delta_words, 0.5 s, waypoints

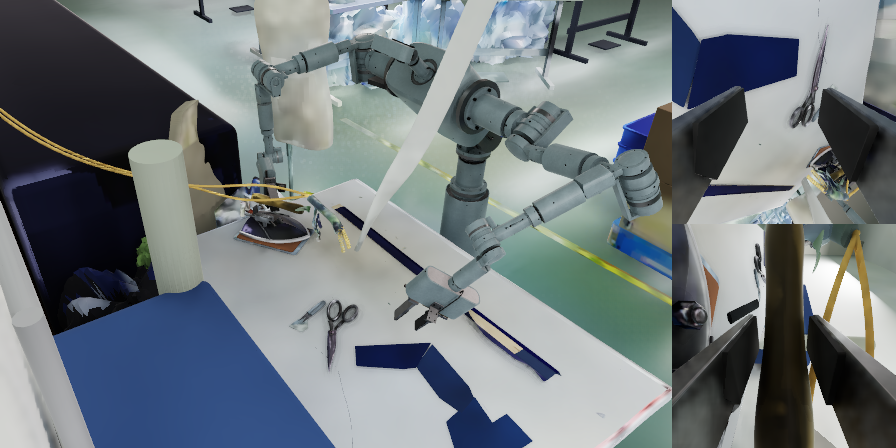R -207 1065 1681, 26 3 -97, 3 -100 -2, 39. L 182 1035 1092, -53 82 22, -84 -54 0, 56. Camera 1185, 0 56 83, 100 0 0

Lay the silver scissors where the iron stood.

R right 16 down 1 away 43 tipaway 0 open 14 L right 0 tipaway 0 close 1
